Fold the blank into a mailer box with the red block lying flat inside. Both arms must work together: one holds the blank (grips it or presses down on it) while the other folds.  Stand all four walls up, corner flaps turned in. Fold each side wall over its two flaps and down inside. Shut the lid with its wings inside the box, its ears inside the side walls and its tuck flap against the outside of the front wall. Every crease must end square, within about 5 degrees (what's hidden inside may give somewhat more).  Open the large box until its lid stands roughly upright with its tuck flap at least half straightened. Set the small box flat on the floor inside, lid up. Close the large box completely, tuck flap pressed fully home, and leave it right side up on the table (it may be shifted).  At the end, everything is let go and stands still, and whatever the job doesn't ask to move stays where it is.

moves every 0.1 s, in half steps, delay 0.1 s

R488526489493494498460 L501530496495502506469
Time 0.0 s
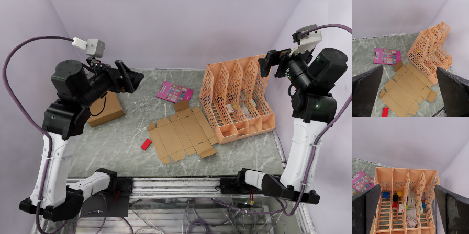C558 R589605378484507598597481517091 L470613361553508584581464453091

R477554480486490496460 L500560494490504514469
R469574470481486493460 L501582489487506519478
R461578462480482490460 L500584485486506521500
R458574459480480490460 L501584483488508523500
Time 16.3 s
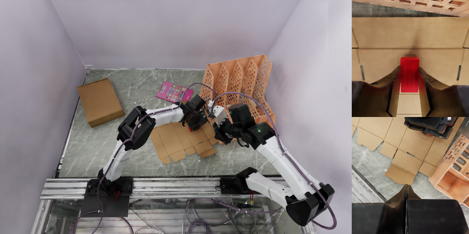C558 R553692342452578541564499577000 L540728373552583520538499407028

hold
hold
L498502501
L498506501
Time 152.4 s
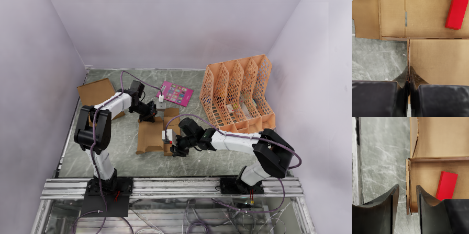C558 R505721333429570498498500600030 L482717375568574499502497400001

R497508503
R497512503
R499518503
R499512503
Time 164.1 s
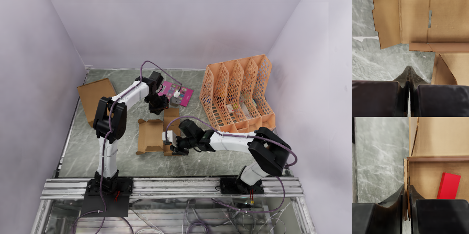C558 R504724334428569498498500600007 L488718386542591499502498400000

L509526489
L509520489
L507520489
L505518490499496504500
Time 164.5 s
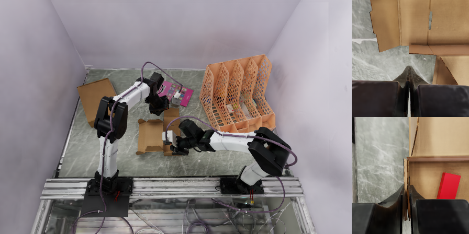C558 R504724334428569498498500600007 L489720386541591498501498400000

L503518491499496504500
L503518489499496504500
L503516489
L502508493
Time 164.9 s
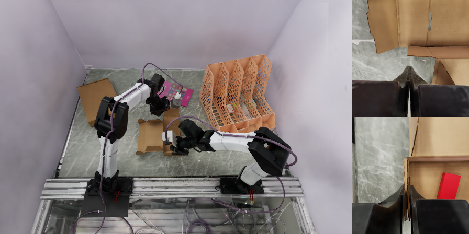C558 R504724334428569498498500600007 L489721385540591498502497400000

hold
hold
hold
hold
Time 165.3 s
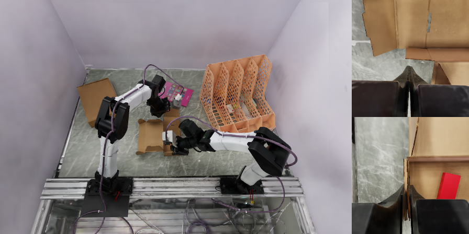C558 R504724334428569498498500600007 L489722385539592499503497400000

L497496499
L498496501
L498496501
L500496500
L500496500
L500496500
L500496500
L502496499
L502496499
L500496500
L500496500
L500496500
L502496499
L502496499
L510496499
L521496500
L531496499
L538496501
L542496506
L541498510
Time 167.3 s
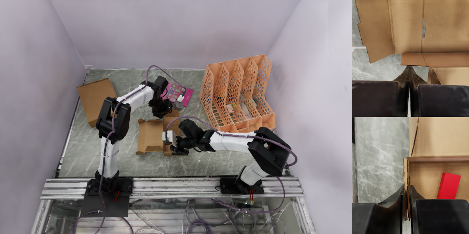C558 R504724334428569498498500600007 L492722383539592498501497400000

L537504505
L533514498497496503500
L532518494495494504500
L530518497497494503500
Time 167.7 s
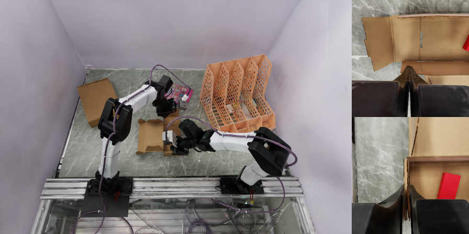C558 R504724334428569498498500600007 L498720383541591499501499400000

L524516503497494503500
L518514503499494503500
L516514503
L513516500
